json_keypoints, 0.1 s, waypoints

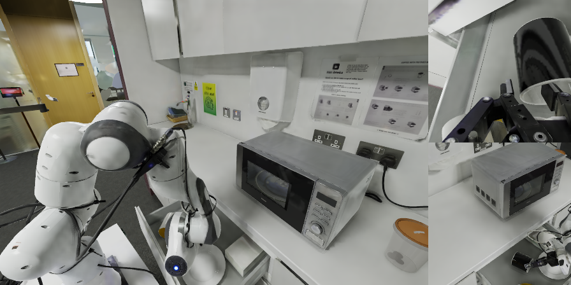R 419 -50 -130, 68 53 -51, 10 -75 -65, 40. Camera 44 -541 593, 66 63 -42, 68 -73 -3
{"arm": {"points": [337.3, -114.1, -69.4, 415.7, -27.6, -110.5, 422.0, -73.0, -149.8]}}

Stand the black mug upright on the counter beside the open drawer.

{"arm": {"points": [342.8, -107.6, -80.3, 421.9, -20.2, -117.6, 429.7, -64.6, -157.1]}}
